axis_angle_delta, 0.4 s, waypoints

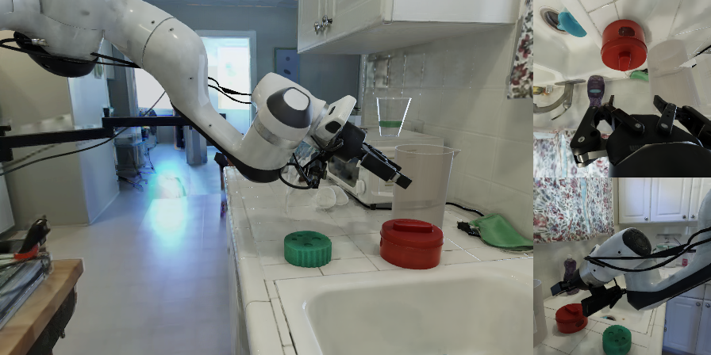R 767 228 164, 81 -27 -52, 34 94 4, 87. Camera 366 -397 352, 18 95 -26, 98 -19 -1

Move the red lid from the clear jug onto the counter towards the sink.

position: -2.2 -0.6 0.0; rotation: -0.39 0.92 -0.01 3.4; gripper: 8.8
